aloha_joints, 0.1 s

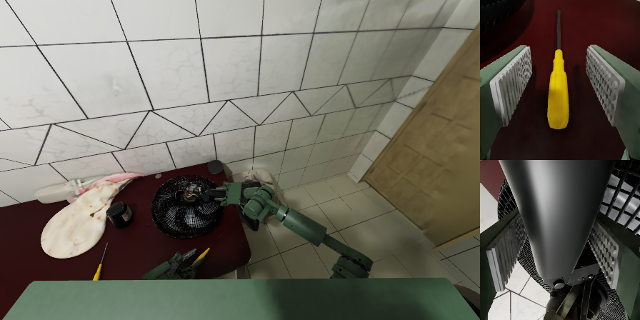R joints 134 -114 39 43 24 -39 -45, 618 113 138, 45 62 -64, -86 10 -51, 47. L joints -36 -109 109 -128 -21 40 63, 348 187 64, 65 -51 -57, -61 -79 0, 44. Torso joints 270. Base. Camera 110 0 846, 73 0 -68, -1 -100 0
[-0.636, -1.908, 1.909, -2.239, -0.363, 0.698, 1.094, 0.52, 2.343, -1.995, 0.676, 0.750, 0.411, -0.677, -0.780, 0.55, 0.270, 0.000, 0.000, 0.000]

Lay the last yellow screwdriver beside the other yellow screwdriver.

[-0.656, -1.888, 1.892, -2.198, -0.389, 0.673, 1.105, 0.53, 2.343, -1.995, 0.676, 0.750, 0.411, -0.677, -0.780, 0.02, 0.270, 0.000, 0.000, 0.000]
